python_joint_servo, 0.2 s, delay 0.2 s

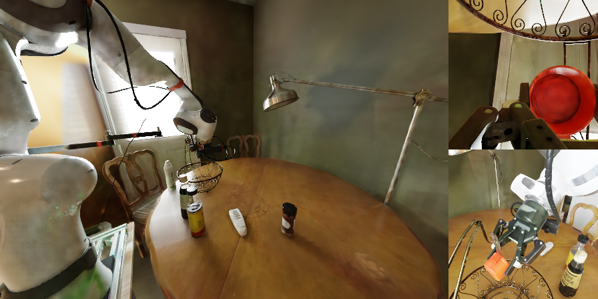R joints 60 2 -37 -133 81 137 -125, 502 333 254, 15 77 -62, -99 14 -7, 54. Camera 221 -398 466, 52 81 -27, 83 -55 -6
arm.servo_j([1.039, 0.037, -0.644, -2.322, 1.405, 2.398, -2.180])
arm.gripper.move(0.054)

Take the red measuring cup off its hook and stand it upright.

arm.servo_j([1.023, -0.022, -0.660, -2.278, 0.995, 2.374, -1.949])
arm.gripper.move(0.014)
